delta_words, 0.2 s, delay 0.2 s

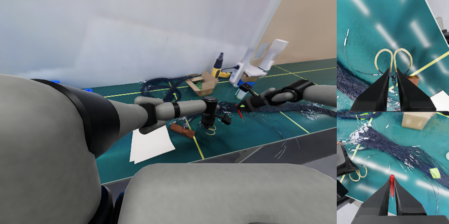R 405 427 448, -30 83 47, 83 -1 56, 11. L 238 532 391, 15 99 -6, -44 1 -90, 17. Base. Camera 592, 0 72 69, 100 0 0

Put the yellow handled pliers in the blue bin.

R right 0 close 11 L left 53 up 18 away 10 tipnear 1 ccw 10 tipright 1 close 17
